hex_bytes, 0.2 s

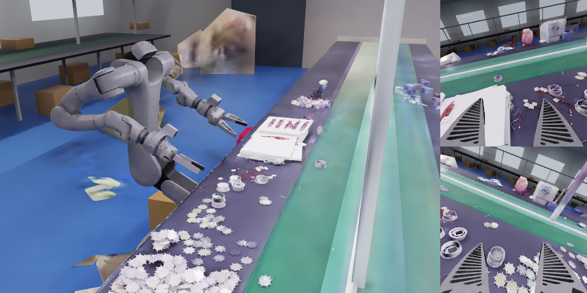R -80 654 1532, 87 44 -25, -11 -31 -94, 112. L 97 641 2002, 83 42 -36, -47 18 -86, 112. Camera 813, 0 34 94, 100 0 0

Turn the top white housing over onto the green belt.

7D67CF89999975373223E88A8E883D6AA7816B824F
